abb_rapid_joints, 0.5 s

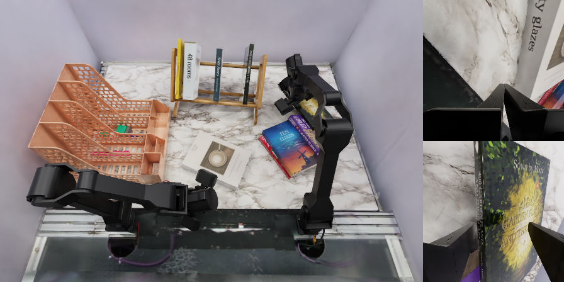R joints 3 126 100 -51 22 -26, 478 -346 61, 24 -37 -90, 38 -81 44, 59. L joints -87 75 33 -19 -22 -145, 76 23 55, 39 -44 -81, 77 -32 55, 0. Camera -169 17 853, 50 0 -87, 1 -100 1
T_ROB_R: MoveAbsJ [3.5,125.6,100.4,-51.0,22.5,-25.6], vmax, fine, tool0;
T_ROB_R: g_MoveTo 59.3;
T_ROB_L: MoveAbsJ [-87.4,74.6,33.0,-19.1,-21.8,-144.6], vmax, fine, tool0;
T_ROB_L: g_MoveTo 0.0;

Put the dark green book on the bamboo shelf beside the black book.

T_ROB_R: MoveAbsJ [3.0,126.8,99.9,-49.4,22.4,-26.1], vmax, fine, tool0;
T_ROB_R: g_MoveTo 39.8;
